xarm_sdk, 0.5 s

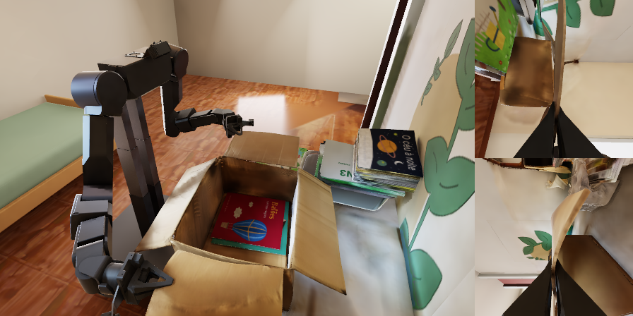R 424 -545 213, 97 26 -1, -1 -1 -100, 3. L 341 143 205, 66 -75 -2, 3 0 100, 1. Camera 682 -800 768, -29 77 -56, 94 35 0
right.set_servo_cartesian([423.8, -545.0, 213.5, -90.4, -0.3, -75.1])
right.set_gripper_position(27)
left.set_servo_cartesian([341.0, 143.5, 204.9, 90.9, 1.2, 41.6])
left.set_gripper_position(9)

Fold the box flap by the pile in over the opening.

right.set_servo_cartesian([417.6, -549.6, 210.3, -91.2, 0.3, -76.4])
right.set_gripper_position(0)
left.set_servo_cartesian([340.7, 150.7, 209.7, 91.0, 0.3, 42.3])
left.set_gripper_position(0)
